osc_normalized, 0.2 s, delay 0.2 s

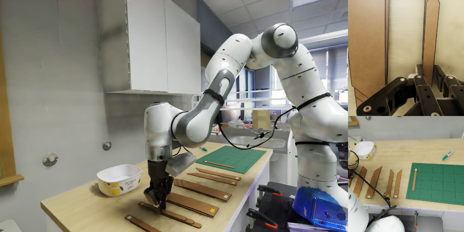R 420 396 19, 0 0 -100, -9 100 0, 18. Camera 49 797 362, 60 -80 -7, -80 -60 -4

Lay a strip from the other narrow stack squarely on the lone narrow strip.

[-0.007, -0.005, 0.121, 0.000, 0.000, 0.000, 1.00]
